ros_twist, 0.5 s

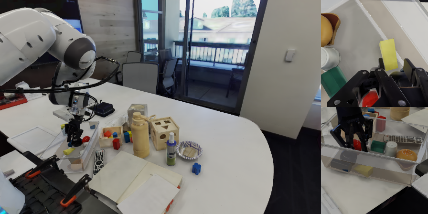R 397 295 64, -42 5 -91, 2 100 4, 37. Camera -10 -539 653, 78 45 -44, 49 -87 -1

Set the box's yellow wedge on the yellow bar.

twist: {linear: {x: 0.007, y: -0.003, z: -0.015}, angular: {x: 0.12, y: 0.20, z: 0.35}}
gripper: {position: 0.042}
